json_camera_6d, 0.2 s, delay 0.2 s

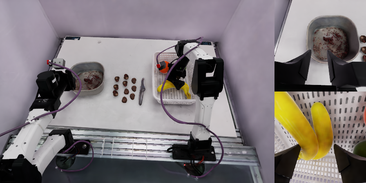R 235 -51 939, -22 62 75, 19 -73 66, 83. L -345 -64 814, -2 -60 80, 100 -3 0, 42. Camera 821, -1 -52 -85
{"right": {"position": [0.235, -0.051, 0.939], "rotation": [-0.958, -0.283, -0.044, 0.185, -0.729, 0.658], "gripper": 0.083}, "left": {"position": [-0.345, -0.064, 0.814], "rotation": [-0.018, -0.797, -0.604, 1.000, -0.026, 0.004], "gripper": 0.042}}

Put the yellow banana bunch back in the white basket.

{"right": {"position": [0.247, -0.100, 0.856], "rotation": [-0.957, -0.278, -0.082, 0.178, -0.789, 0.588], "gripper": 0.084}, "left": {"position": [-0.345, -0.064, 0.813], "rotation": [-0.018, -0.796, -0.605, 1.000, -0.026, 0.004], "gripper": 0.043}}
